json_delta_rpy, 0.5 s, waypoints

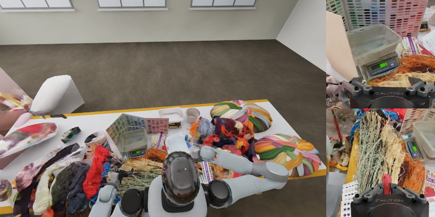R 269 -61 247, 10 64 -76, 99 2 15, 14. L 297 328 199, 78 -22 -59, -29 -96 -1, 101. Camera -124 72 1340, 67 -5 -74, -6 -100 0

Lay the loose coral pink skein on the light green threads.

{"right": {"position": {"x": -4.1, "y": 58.0, "z": -51.1}, "rotation": {"roll": -0.2, "pitch": 2.6, "yaw": 0.6}, "grip": 0.09}}
